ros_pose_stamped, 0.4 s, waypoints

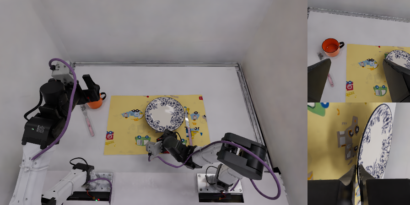R 235 -54 65, 72 49 -50, 54 6 84, 5. L 276 263 395, 95 -6 -32, 0 -99 17, 91. Camera -136 -9 965, 52 2 -85, 1 -100 -1
right_pose: {position: {x: 0.2350, y: -0.0540, z: 0.0652}, orientation: {x: 0.498, y: 0.707, z: 0.471, w: 0.175}}
right_gripper: {position: 0.0047}
left_pose: {position: {x: 0.2765, y: 0.2627, z: 0.3952}, orientation: {x: 0.809, y: 0.049, z: 0.581, w: 0.070}}
left_gripper: {position: 0.0910}

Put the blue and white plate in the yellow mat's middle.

right_pose: {position: {x: 0.2247, y: -0.0256, z: 0.0480}, orientation: {x: 0.460, y: 0.725, z: 0.497, w: 0.128}}
right_gripper: {position: 0.0000}
left_pose: {position: {x: 0.2766, y: 0.2627, z: 0.3953}, orientation: {x: 0.809, y: 0.049, z: 0.581, w: 0.070}}
